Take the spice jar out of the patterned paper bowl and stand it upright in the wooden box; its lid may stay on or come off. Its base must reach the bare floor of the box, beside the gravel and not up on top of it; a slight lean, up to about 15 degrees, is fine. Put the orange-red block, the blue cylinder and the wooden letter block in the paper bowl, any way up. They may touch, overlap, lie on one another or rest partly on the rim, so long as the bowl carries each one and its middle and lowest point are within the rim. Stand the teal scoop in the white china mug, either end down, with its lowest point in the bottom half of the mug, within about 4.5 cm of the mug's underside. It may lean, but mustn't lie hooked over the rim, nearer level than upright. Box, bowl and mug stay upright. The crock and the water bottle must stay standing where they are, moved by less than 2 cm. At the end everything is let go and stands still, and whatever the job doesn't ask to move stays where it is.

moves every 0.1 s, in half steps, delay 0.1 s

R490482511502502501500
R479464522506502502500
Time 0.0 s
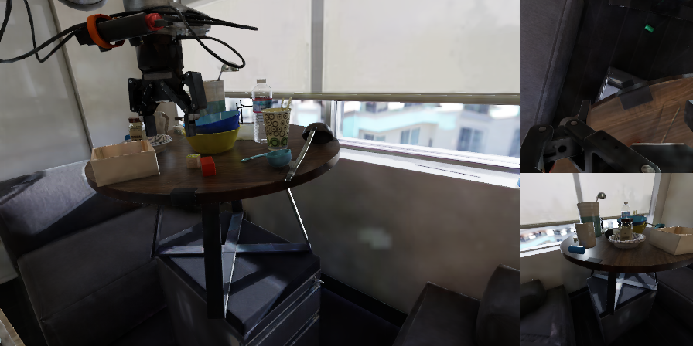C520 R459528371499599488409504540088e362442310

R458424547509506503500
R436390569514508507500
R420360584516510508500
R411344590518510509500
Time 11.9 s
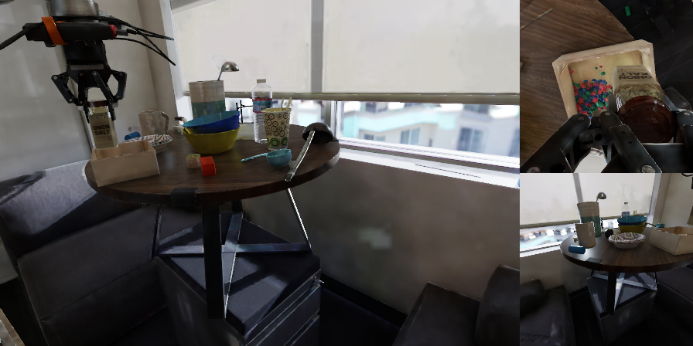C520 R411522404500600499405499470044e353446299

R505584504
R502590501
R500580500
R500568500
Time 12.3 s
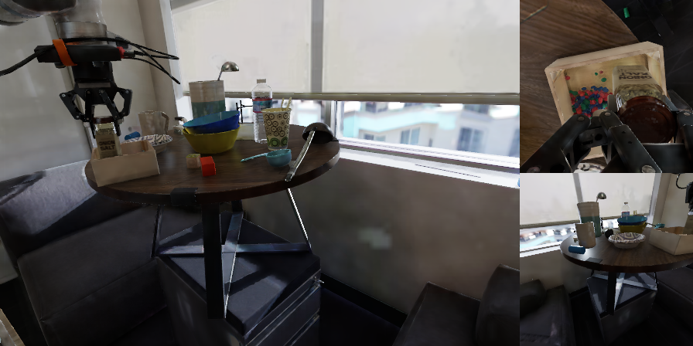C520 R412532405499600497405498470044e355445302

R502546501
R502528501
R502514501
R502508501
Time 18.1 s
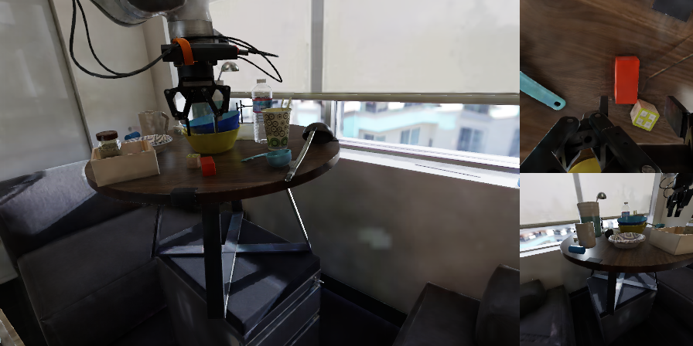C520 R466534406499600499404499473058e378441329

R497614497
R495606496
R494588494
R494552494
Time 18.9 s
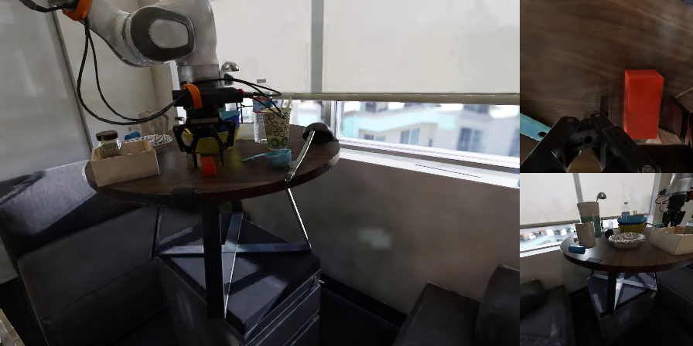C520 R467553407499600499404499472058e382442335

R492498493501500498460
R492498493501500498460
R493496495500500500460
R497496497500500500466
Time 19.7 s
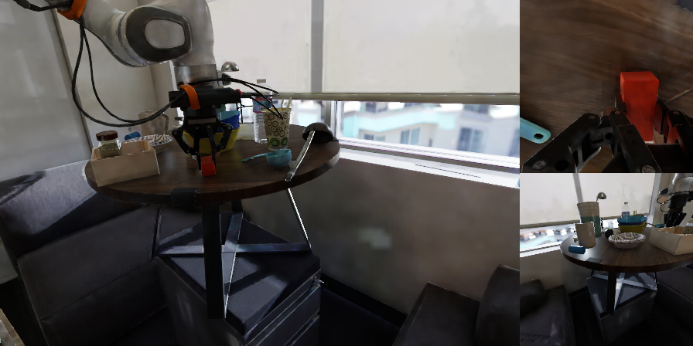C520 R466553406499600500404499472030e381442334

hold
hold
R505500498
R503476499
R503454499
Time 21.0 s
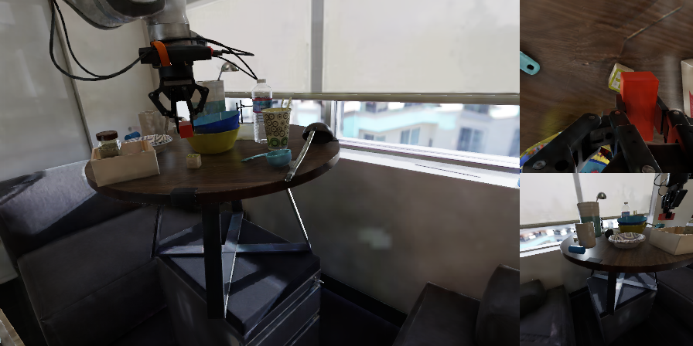C520 R451532419502600502404502473030e374441327

R372484618496514501490
R376496624497514501490
R388512630496514505490
R398528638495514507490
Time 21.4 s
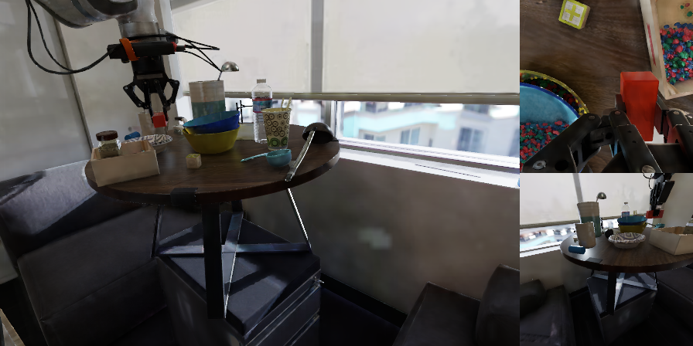C520 R431528435504600502403504477030e372441329

R418542630495514509490
R434550621495512509490
R455552599497510509490
R469552582499510508490
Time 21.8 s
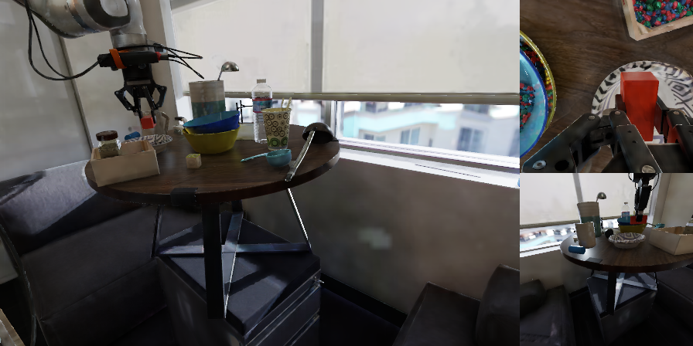C520 R418533450503600499402503480030e374442339

R481554559499508508490
R487556544500508506490
R489558532502508507490
R489562526502506507490
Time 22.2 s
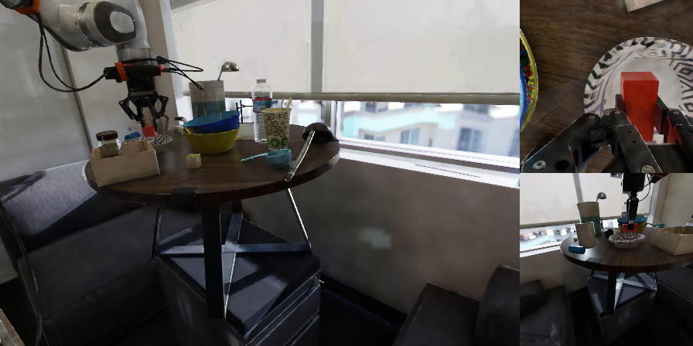C520 R416540456502600498402502482030e376443346

R488562521502506507490
R488562515502506507490
R487546512502506505490
R487530512502506505490
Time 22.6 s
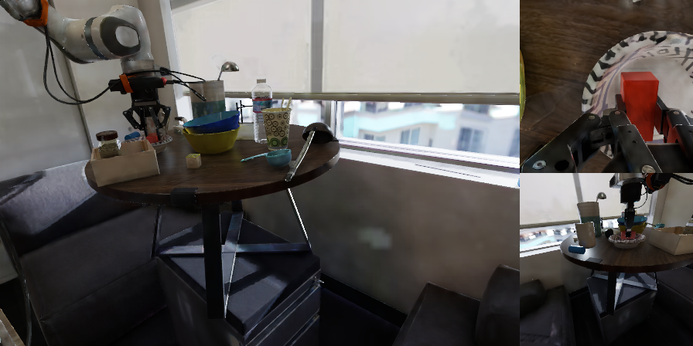C520 R416548458502600498402502482030e377444349

R488516511502506505490
R488510511501506504490
R488510511501506504490
R488510511501506504490
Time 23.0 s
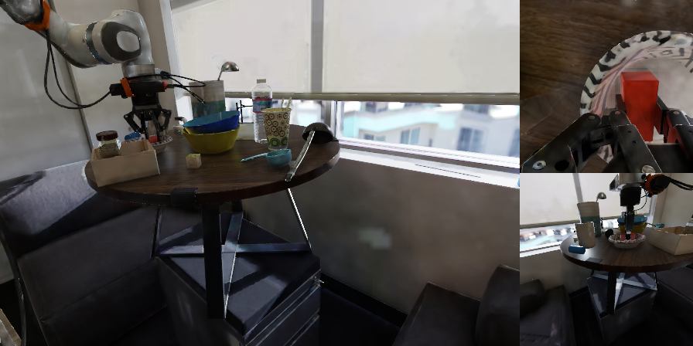C520 R416549458502600498402502482030e378445350

R490510511501506504490
R495508509
R500506506
R503502503
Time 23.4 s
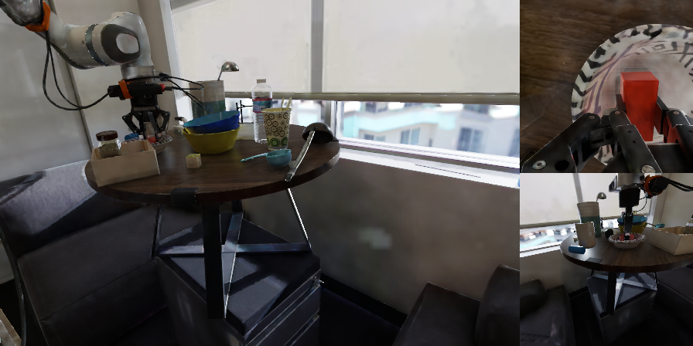C520 R414551459500600499401500484030e378445351

R505498504
R503496503
R501496503
hold
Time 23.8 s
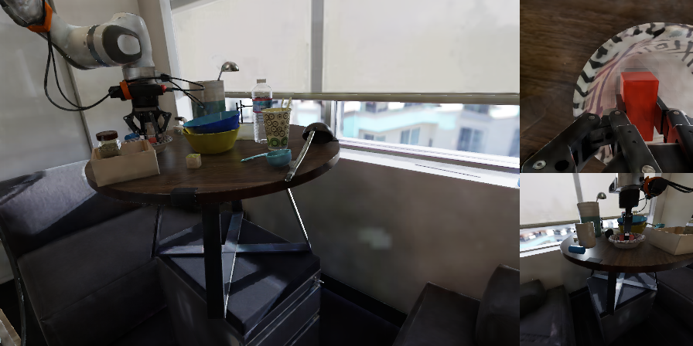C520 R414551459500600499401500485030e378445351

hold
hold
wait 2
R501500498499498502514
R501498498500498500509
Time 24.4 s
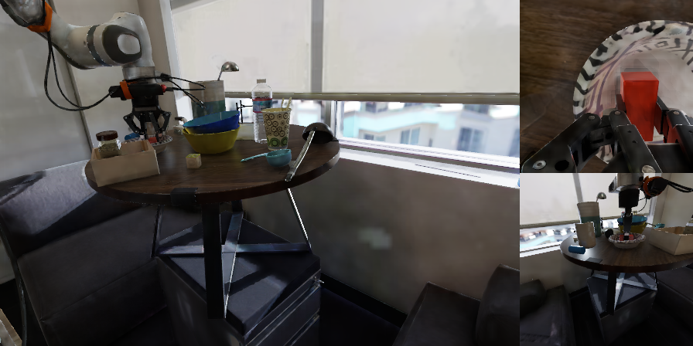C520 R414551459500600499401500485030e378445351

R501498498500498500509
hold
hold
hold
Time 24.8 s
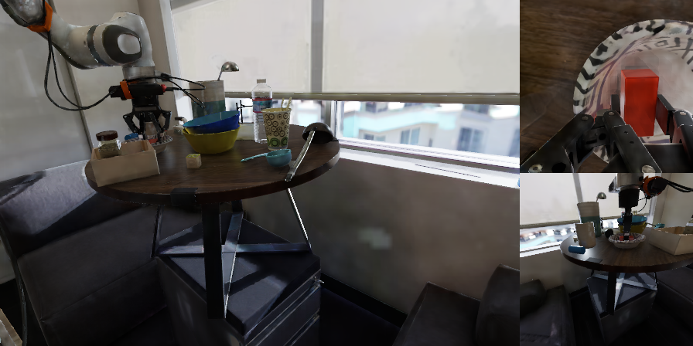C520 R414551460500600499401500485039e378445351

hold
hold
hold
hold
hold
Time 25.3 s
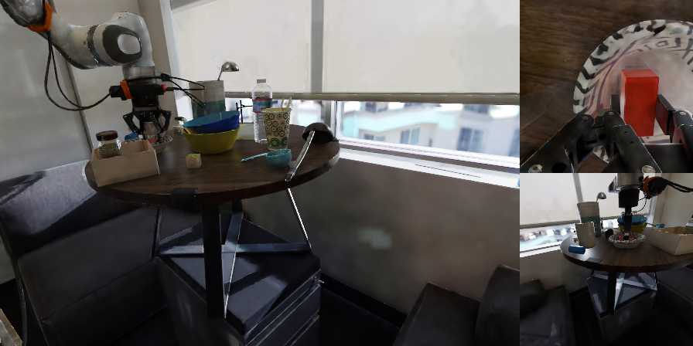C520 R414551460500600499401500484039e378445351

R501478498
R501456498
R503430491
R508412484500504500500
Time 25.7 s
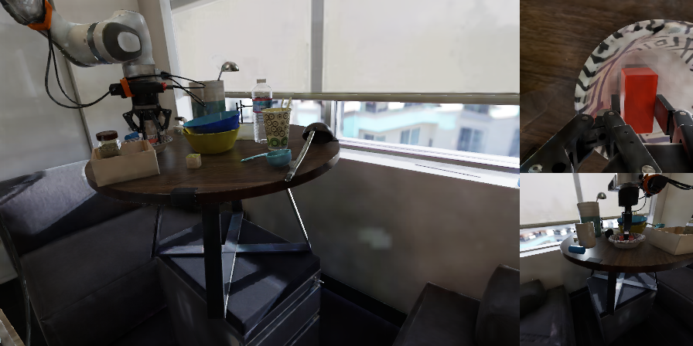C520 R414548460500600499401500484039e378445351

R520412456503508499500
R533420431503512499500
R555434398503518497523
R571446370503524497523
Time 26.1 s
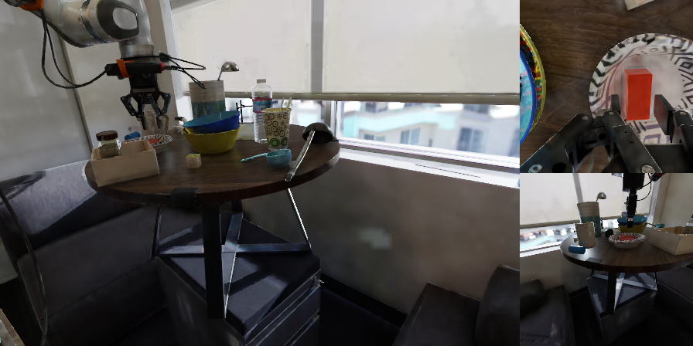C520 R418536455500600499401500487040e376443345

R588466357503526497520
R600480353503526499510
R612498363500526500500
R617510373500524500500
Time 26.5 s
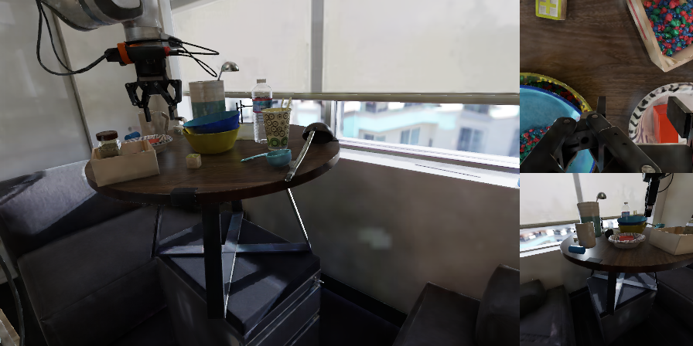C520 R433530437501600500400501500062e374441334

R609518394499522502500
R599522412497518501500
R576518435498514499500
R556516456498510499500
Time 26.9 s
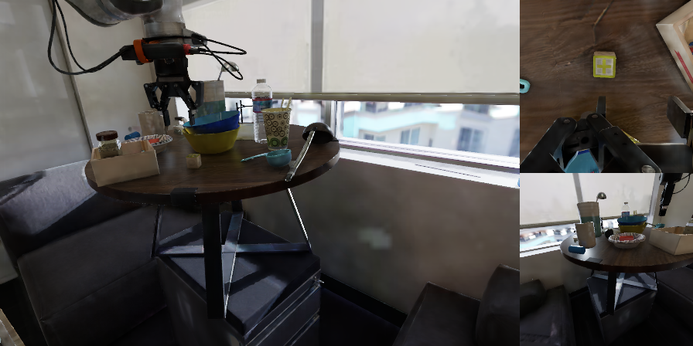C520 R450531421499600500401499512062e375441330

R533514478499506497500
R519512490
R511510498
R509508499
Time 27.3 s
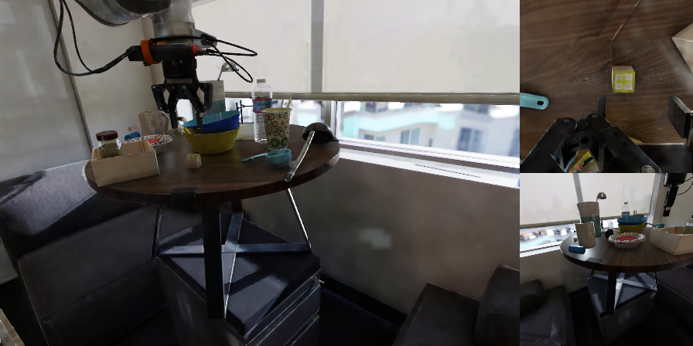C520 R454532417498600500401498515062e375441330

R509508499
R509508499
R509508499
R508506501
R506506500
R502502501
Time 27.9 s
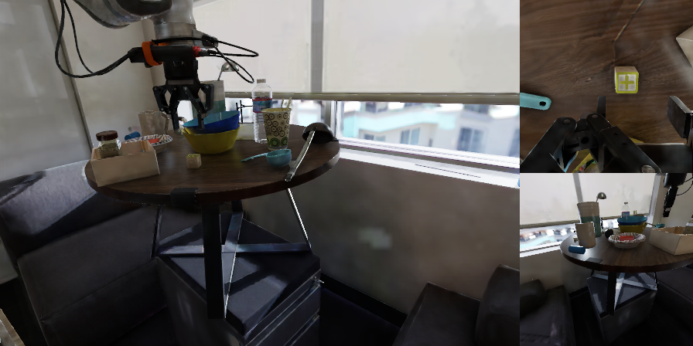C520 R455533417499600499401499515062e376441330

hold
hold
R496498501
R496498501
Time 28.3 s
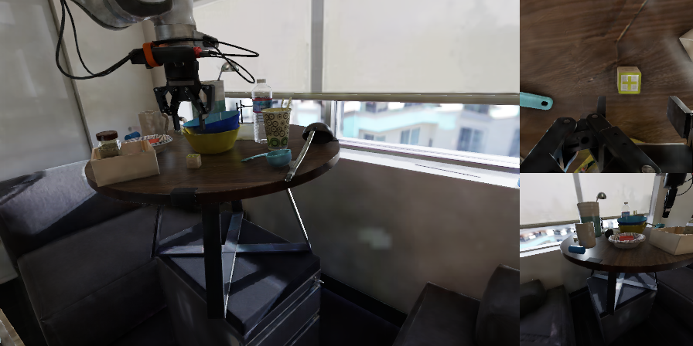C520 R456533417499600499401500515062e376441330

hold
hold
hold
hold
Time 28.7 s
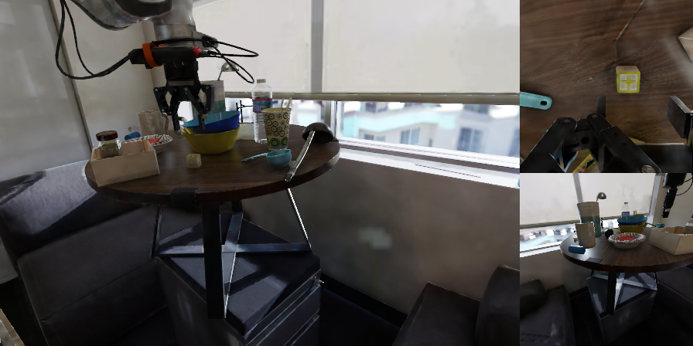C520 R456533417499600499401500515062e376441330

hold
R498526499500496500500
R498554499500494500500
R496586499500492500500
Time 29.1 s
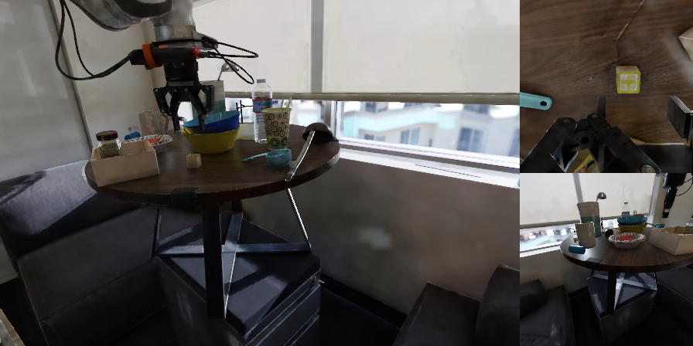C520 R455534417500600499401500515062e376441331

R499610497499492502500
R503602499499492502500
R504588501499494502500
R505554504
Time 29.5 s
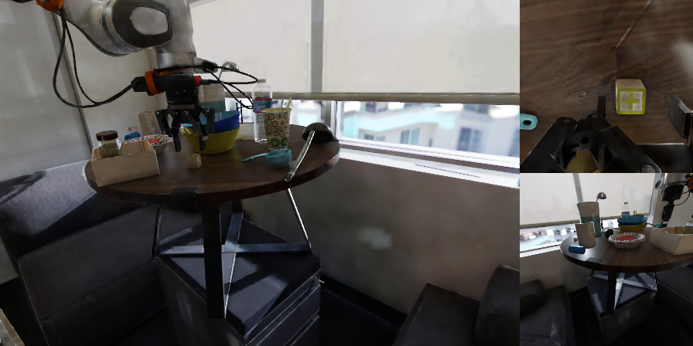C520 R454548417500600499401500514062e377441332

R505528504
R505510504
R505502504
R505502504501496503460
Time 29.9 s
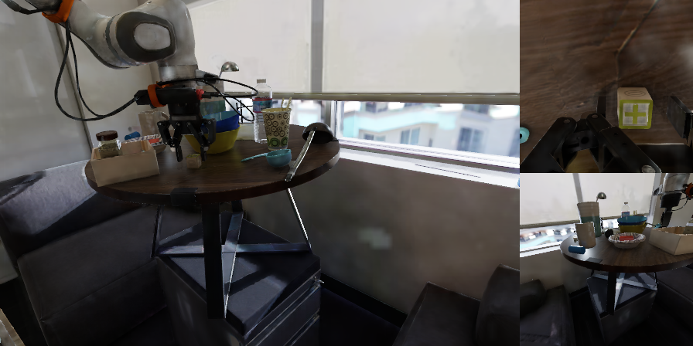C520 R455552417500600499401500514062e379442334

R505502504501496503460
R505502504501496503460
R504502506501498503460
R502502507501498503462
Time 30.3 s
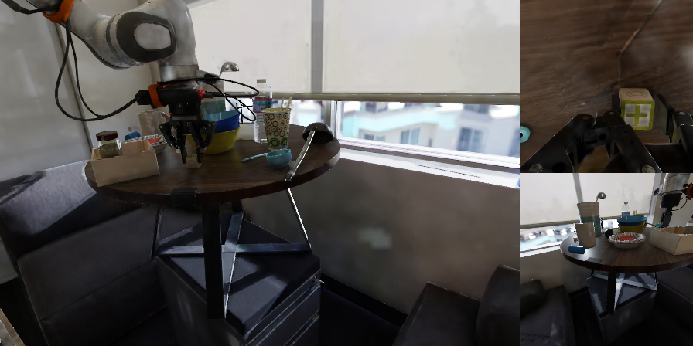C520 R455552416500600499401500512034e379442334

R502502507501500503470
R502502507501500503470
R502502505500502500470
hold
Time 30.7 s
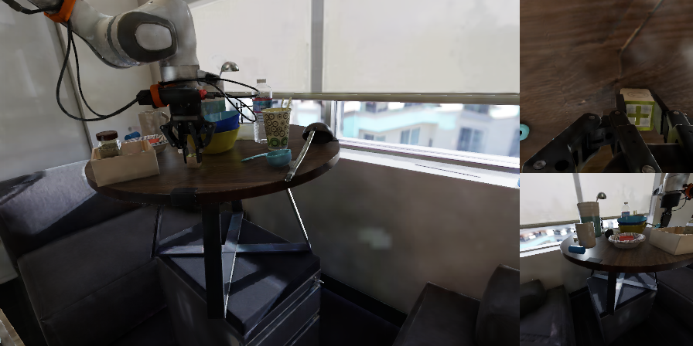C520 R455552417499600499401499511030e379442335

hold
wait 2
R498478499
R498454499
R482430509500498500490
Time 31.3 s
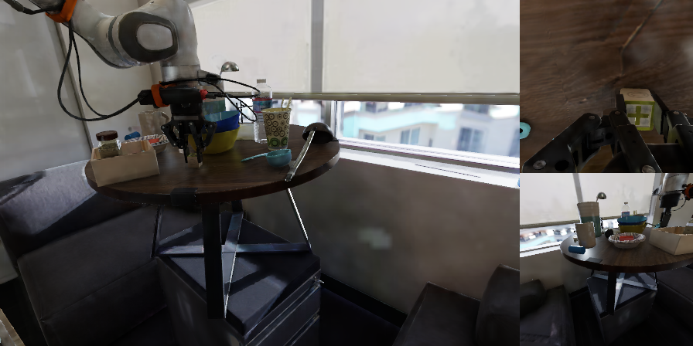C520 R456552418500600500401500511030e379442335

R461412514
R420402535500492500490
R386398553501490498490
R360406574501486498490
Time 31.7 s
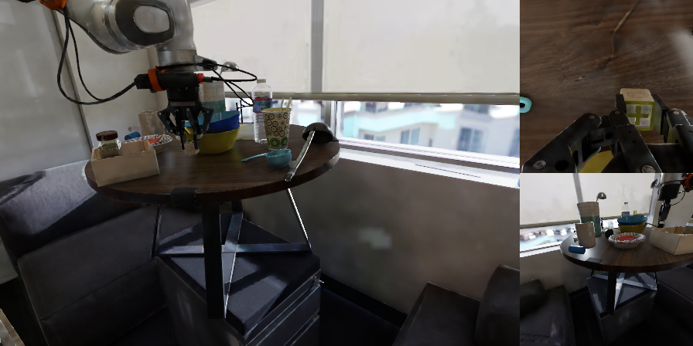C520 R452543422500600500400500509030e377441334

R349416585501484498490
R352436594498484499490
R359452601497484501490
R369470607497484501490
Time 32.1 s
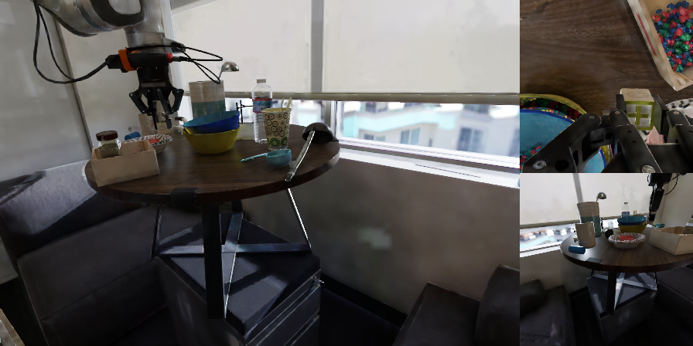C520 R430532437501600501400501499030e373441333

R377486614495482502490
R397500606495486502490
R412508599493488502490
R436516575493492502490
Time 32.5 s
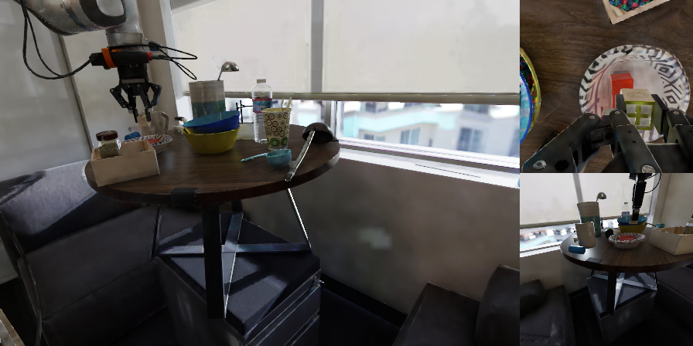C520 R412531454500600502401500488030e373442339

R453518556494494500490
R474526531
R486532516
R496540505
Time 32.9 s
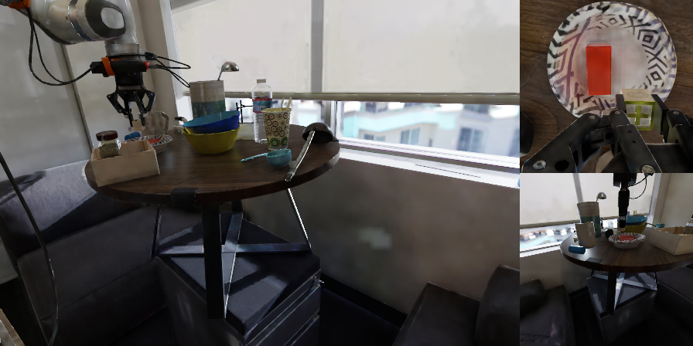C520 R404536462498600499401498484030e375444348

R499544502
R500546500
R499546496
R498528493
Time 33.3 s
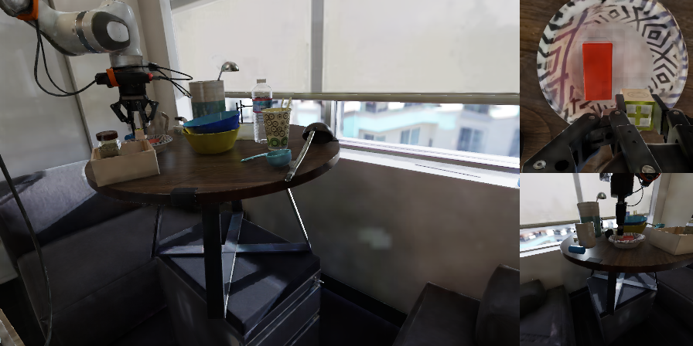C520 R404544464498600499401497484030e376445351

R499512491
R499498491
R499492491
R499492491
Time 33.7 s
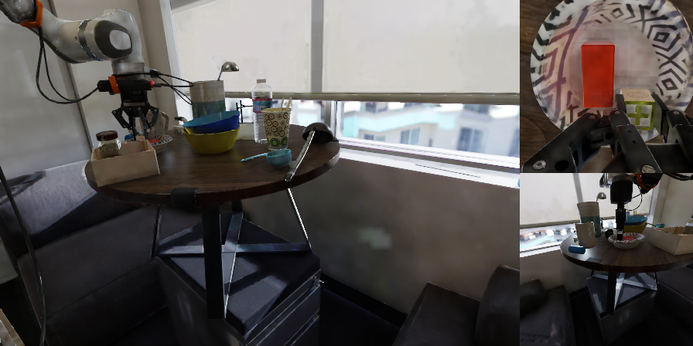C520 R404547464497600498401497484030e377445353

R500492489
R500492487
R500492489
R501494492
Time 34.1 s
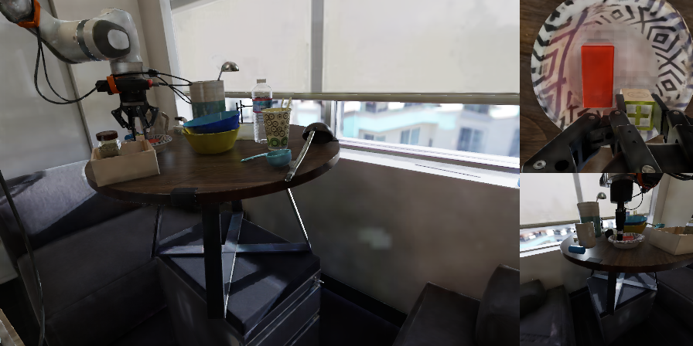C520 R404547464499600499401499485030e376445352

R502496494
hold
hold
hold
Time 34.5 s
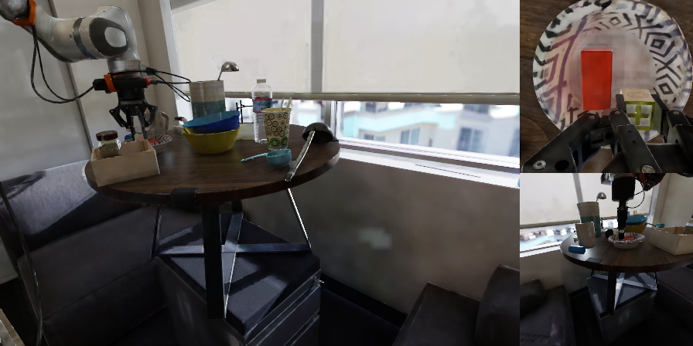C520 R403546463500600499401500485030e376445350

R501502503
R501502503
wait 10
R501502503499500502514
R501500503499500502509
R501498503501500503509
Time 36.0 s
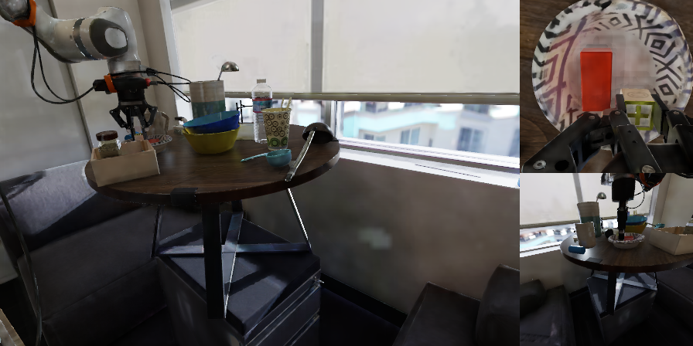C520 R403546463500600499401500485033e376445351

R501498503
R501498503
hold
hold
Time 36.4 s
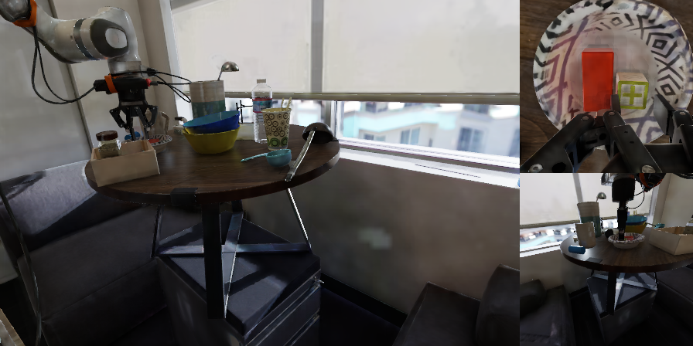C520 R404546463500600499401500485038e376445351

hold
hold
hold
hold
R500476500
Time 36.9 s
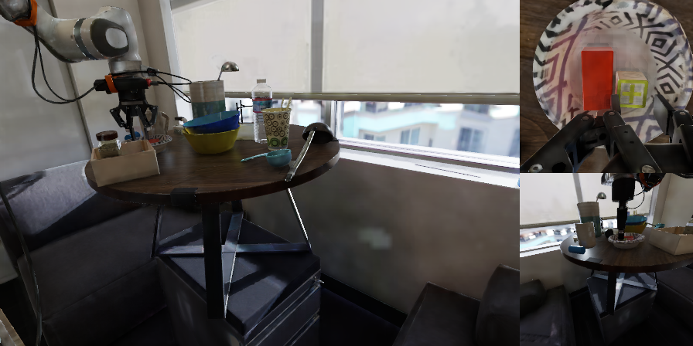C520 R404546463499600499401499485038e376445351

R500450500
R492428504498494499500
R484414503496488499500
R461426516495468496500
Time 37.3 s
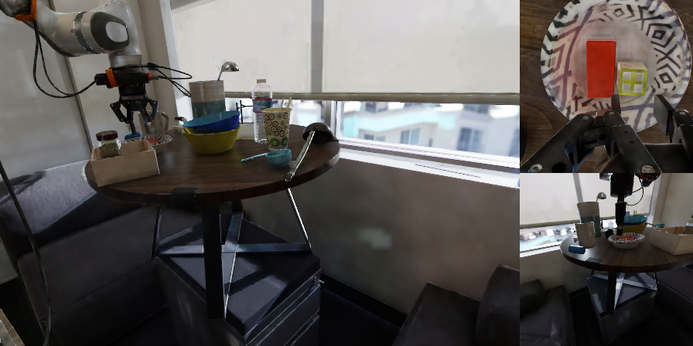C520 R404541465499600500401499484038e376445351

R439444527496452494500
R417466543494436494500
R411482554491424490500
R416496564489418488540
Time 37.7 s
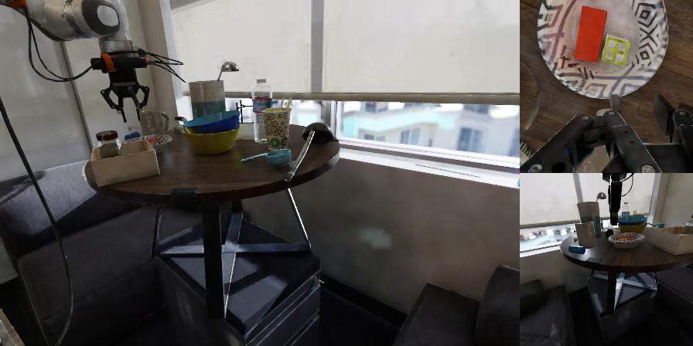C520 R396532470500600501408500461038e375445352

R424502571490414486540
R434506579488414485540
R442508581488414485537
R456508590488414485527
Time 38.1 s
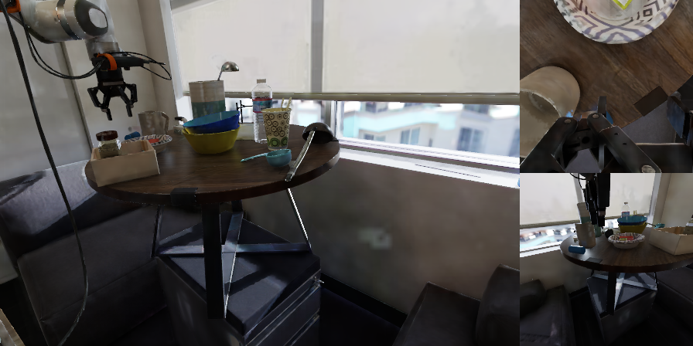C520 R383532479504600499433502426066e374448360

R468508597490414486518
R483506596490420486509
R495506594491428488500
R501504577491444488500
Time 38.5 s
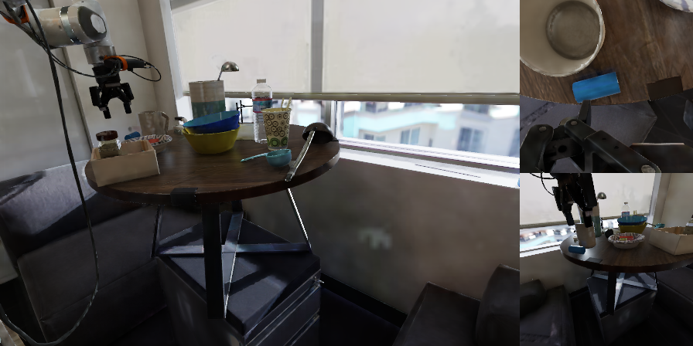C520 R377534492509600499470502405088e375455372

R502502562493458489500
R502498541494474492500
R500494523496486492500
R500490511498494493500
